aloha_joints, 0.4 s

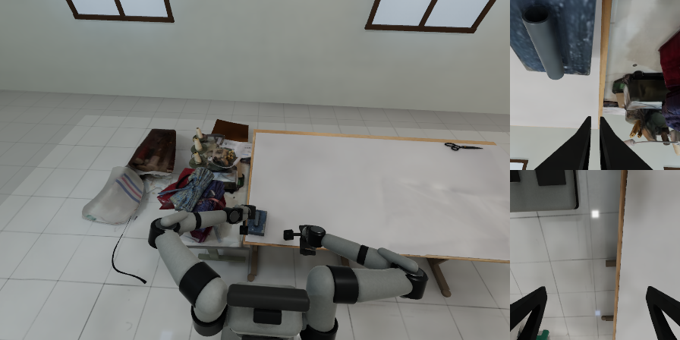R joints -54 73 -74 -141 -7 59 -58, 299 -207 246, -1 -2 -100, 100 -8 0, 89. L joints -75 44 -93 -104 -66 -5 -43, 477 78 243, 58 -5 -81, 6 100 -2, 8. Camera -91 33 1250, 65 1 -76, 2 -100 1
[-1.306, 0.771, -1.621, -1.809, -1.146, -0.083, -0.755, 0.08, -0.948, 1.280, -1.299, -2.453, -0.114, 1.030, -1.009, 0.99]

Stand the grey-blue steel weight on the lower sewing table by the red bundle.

[-1.306, 0.725, -1.636, -1.843, -1.135, -0.093, -0.797, 0.65, -0.948, 1.280, -1.299, -2.453, -0.114, 1.030, -1.009, 0.99]
